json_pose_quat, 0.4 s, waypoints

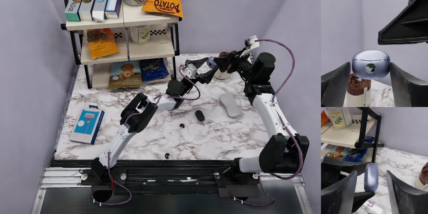R 434 -222 330, 86 52 -2, 50 -84 -19, 50. L 440 -186 278, 44 -67 60, -84 -54 1, 63. Camera -184 54 959, 50 -1 -86, -1 -100 1
{"right": {"position": [0.434, -0.222, 0.330], "rotation": [0.253, -0.703, -0.124, -0.653], "gripper": 0.050}, "left": {"position": [0.440, -0.186, 0.278], "rotation": [0.431, 0.394, -0.210, 0.784], "gripper": 0.063}}

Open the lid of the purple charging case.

{"right": {"position": [0.440, -0.211, 0.310], "rotation": [0.234, -0.702, -0.134, -0.659], "gripper": 0.049}, "left": {"position": [0.440, -0.187, 0.277], "rotation": [0.431, 0.397, -0.211, 0.783], "gripper": 0.022}}
